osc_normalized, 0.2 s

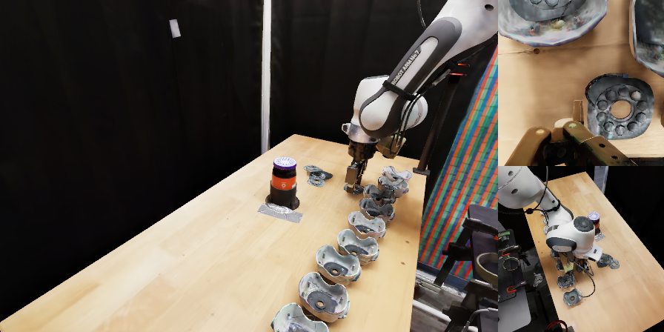R 511 -105 11, -3 0 -100, -1 100 0, 68. Camera 338 646 442, 57 -68 -46, -77 -64 0

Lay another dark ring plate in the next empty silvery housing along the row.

[0.001, 0.002, -0.007, -0.002, 0.001, 0.005, -0.54]
